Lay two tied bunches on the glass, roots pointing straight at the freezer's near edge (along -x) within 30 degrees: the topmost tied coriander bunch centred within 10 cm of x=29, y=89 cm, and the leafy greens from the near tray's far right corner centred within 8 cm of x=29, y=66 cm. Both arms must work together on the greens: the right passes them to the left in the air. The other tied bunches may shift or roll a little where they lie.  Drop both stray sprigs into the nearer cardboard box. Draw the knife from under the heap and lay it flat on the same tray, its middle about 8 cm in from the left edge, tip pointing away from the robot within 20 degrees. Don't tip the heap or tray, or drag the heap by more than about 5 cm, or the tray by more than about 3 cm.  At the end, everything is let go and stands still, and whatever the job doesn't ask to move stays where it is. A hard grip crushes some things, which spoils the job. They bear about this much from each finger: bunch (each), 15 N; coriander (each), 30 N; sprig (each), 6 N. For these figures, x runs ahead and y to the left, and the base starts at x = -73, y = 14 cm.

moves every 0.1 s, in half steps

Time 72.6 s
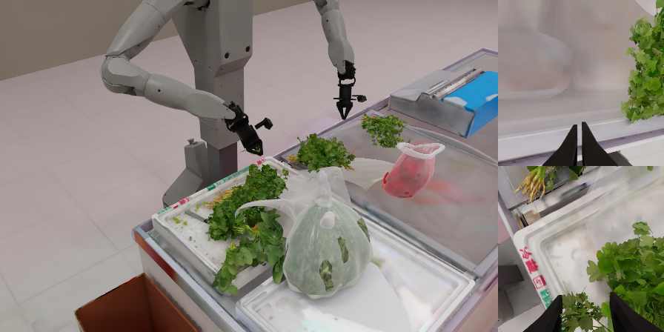C535 R506733615548586519525507403041e377657624 L610750713497588452432463437002e589636823 E500544

R441498455507520504500e459454492 L480536474504502498500e493540478
R442492442507522504500 L479546481
R458494454503516503500 L480536492
R460494455503516503500 L484530488503502500500
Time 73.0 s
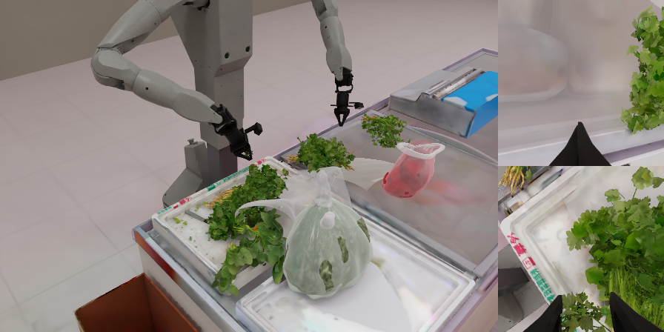C535 R497731605549586516512512401041e371651623 L606756709496588453432464437000e588643819 E500544

R450496460506520503500 L489532485506502497500
R440498453509522502500 L491540481506502497500
R452504467506514505500e476464497 L486526479
R454500458503516506500e480462492 L484522482501502499500
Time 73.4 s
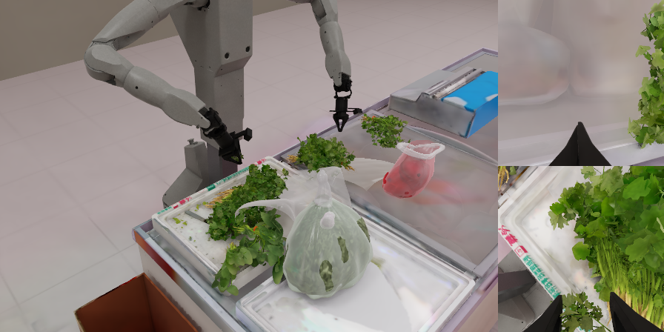C535 R488732599549586515499518402041e365645624 L605762706497590456431466436000e588647815 E500544

R458488448503518500500 L489522488
R449484440504522498500 L491528486503500497500
R457496455503516503500 L491522492
R450502457502514504500 L490510493
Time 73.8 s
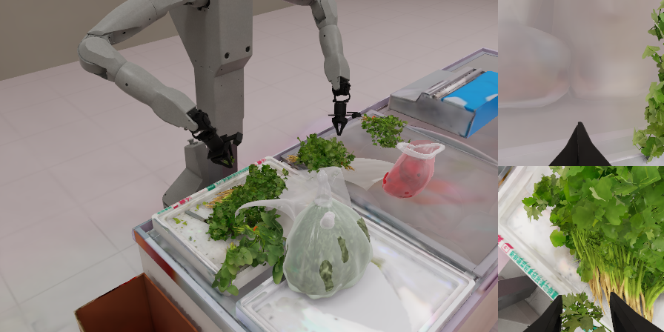C535 R480730589551585512487521403041e361639624 L605766705499590457431468435000e587650812 E500544

R451498456503518503500 L496502499
R445498450504522501500
R456500460500514503500
R454500456500514503500
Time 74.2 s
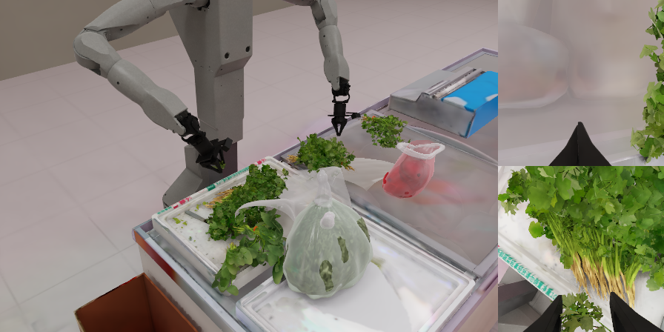C535 R471730582552585508476523406041e358635624 L604766705499590457430468436000e587650812 E500544

R452498454501518501500
R445498448503522500500
R454502461500514503500
R454500456499514501500e490470496
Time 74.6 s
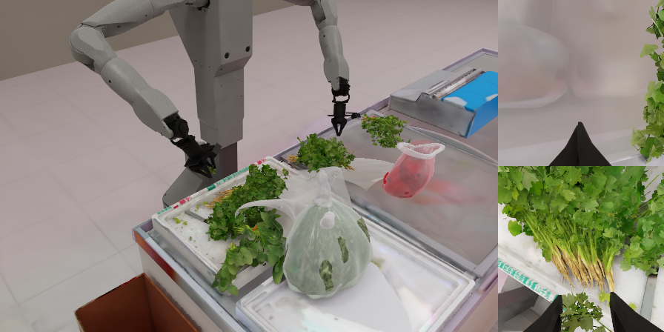C535 R463729574553585503466525409041e355631625 L604766705499590457430468436000e587650812 E500544

R455498451499518499500e491470498
R448494442499520499500
R461494454499514501500
R458496454499514501500
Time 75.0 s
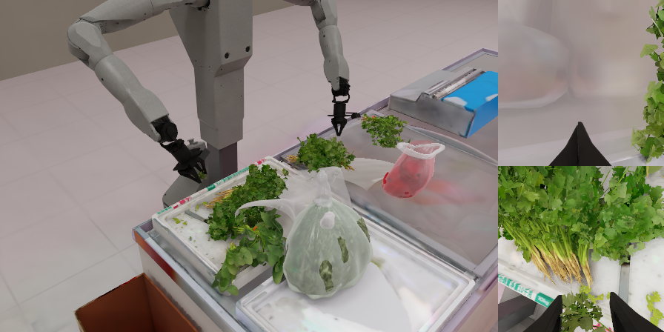C535 R455729565554584497456525414041e353627625 L604766705499590457430468436000e587650812 E500544

R454500453499518499500
R445502447499522499500
R456506463497514503500
R457502458497514503500
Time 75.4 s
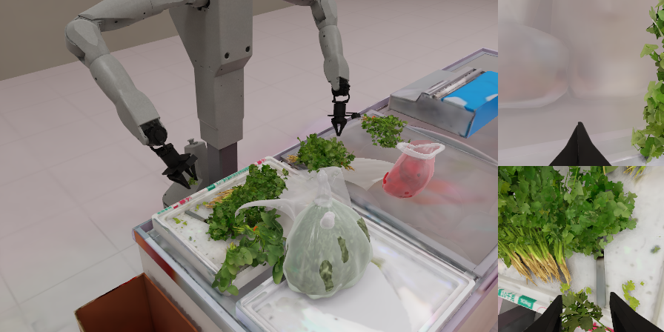C535 R447730557554584491447525419041e352625625 L604766705499590457430469436000e587650812 E500544

R458498451497516500500
R448500442499520499500
R458504460497514500500
R460504458496514502500
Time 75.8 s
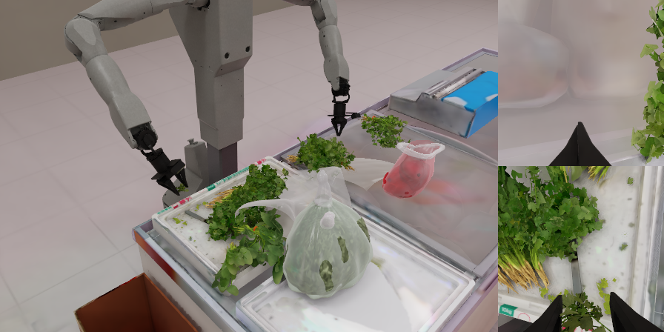C535 R440730548553583484439525425041e351625625 L604766705499590457430469436000e587650812 E500544

R459502452497518500500
R449504440496522499500
R464504459496514502500
R466506463497514500500
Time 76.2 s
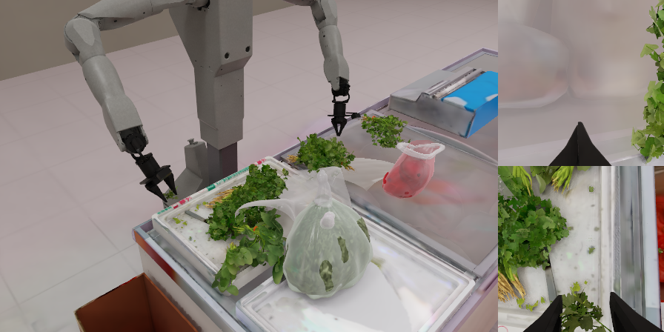C535 R431730538551582475430523432041e351625625 L604766705499590457430469436000e587650812 E500544

R465506455496516499500
R455510440493520499500
R465508461496514502500
R471508460497514500500
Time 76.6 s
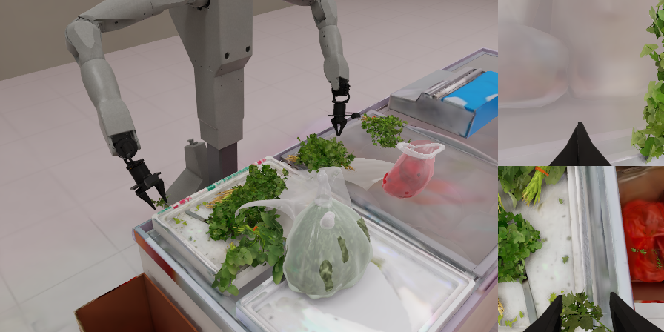C535 R424731529548581467423521439041e352627625 L604766705499590457430469436000e587650812 E500544

R468508452496518499500
R459512438493522499500
R472508459494514500500
R478506459494514500500e515510492
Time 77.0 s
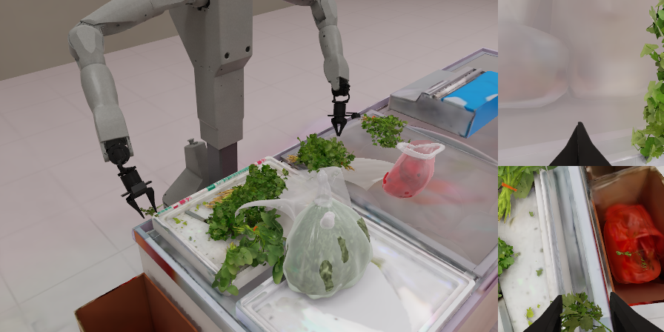C535 R417733520544580459417519448041e354631625 L604766705499590457430469436000e587650812 E500544

R476506446491516498500e521516489
R468502425489522498500
R476500449492516500500
R481506458494514500500
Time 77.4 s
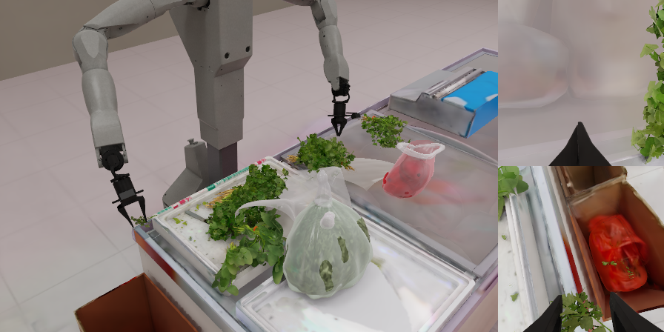C535 R410735510539577449411516457041e358635624 L604766705499590457430469436000e587650812 E500544

R478510450493516499500
R468512434490522499500
R482508457493514499500
R487506461493512499500
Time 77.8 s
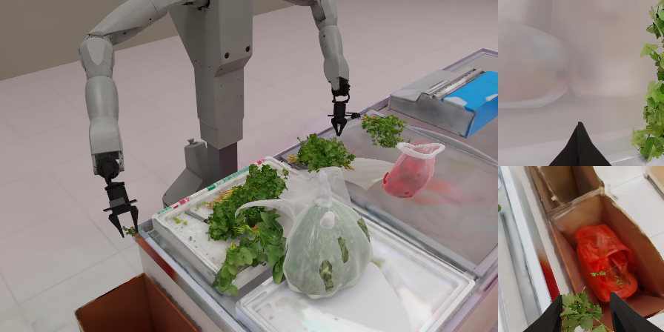C535 R405737501533574442407515466041e363641623 L604766705499590457430469436000e587650812 E500544

R484506458493512499500
R479504451493514499500
R487504461494512500500
R493502469496510499500
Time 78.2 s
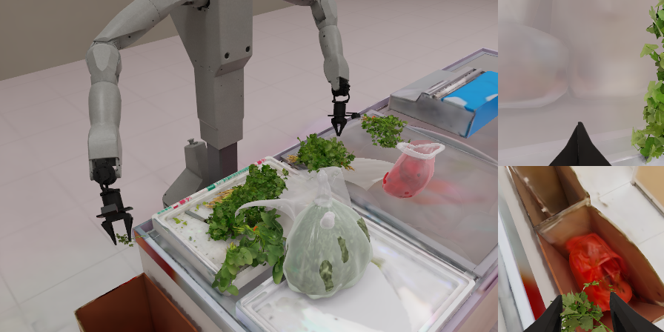C535 R400738493528571436405514473041e369645621 L604766705499590457430469436000e587650812 E500544

R502500483
R499500486497504500500
R495500485
R495498482497504500500
